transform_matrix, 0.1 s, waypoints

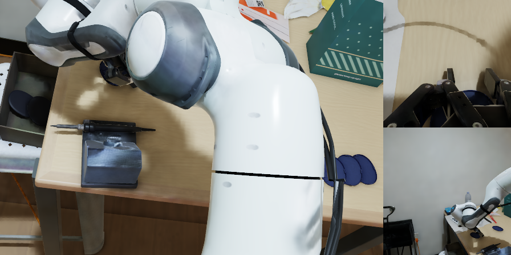R 636 -136 14, -24 -63 -74, -93 36 1, 43. Camera 39 193 867, 42 -40 -82, -34 -90 26
matrix: -0.261 -0.934 -0.243 0.636 -0.694 0.356 -0.626 -0.136 0.671 0.005 -0.741 0.014; gripper: 0.043

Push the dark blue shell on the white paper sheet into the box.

matrix: -0.261 -0.934 -0.243 0.638 -0.694 0.356 -0.626 -0.129 0.671 0.005 -0.741 0.007; gripper: 0.042
